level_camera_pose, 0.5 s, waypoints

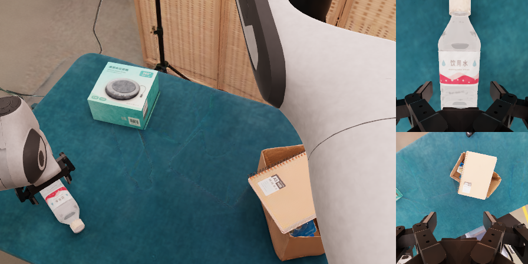R 151 478 510, -1 100 0, 64 0 -77, 70. L -373 947 525, 2 100 -2, -76 0 -64, 85. Camera 1001, 0 80 60, 100 0 0
R538619377499600500564500423070 L407737381502600498424500436085

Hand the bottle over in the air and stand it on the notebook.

L406740383501600500423500436085
